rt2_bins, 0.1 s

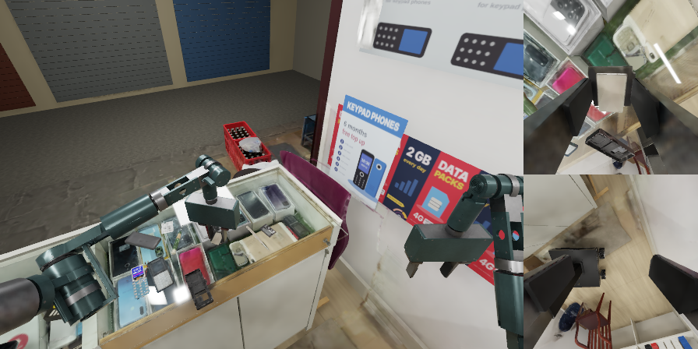R 469 -430 102, -2 -2 -100, -1 -100 2, 80. L 628 145 48, 1 0 -100, -24 -97 0, 39. Base. Camera 103 -2 694, 80 1 -60, 0 -100 0

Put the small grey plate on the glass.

0 128 128 128 128 128 128 0 139 141 127 128 128 129 144 128 128 128
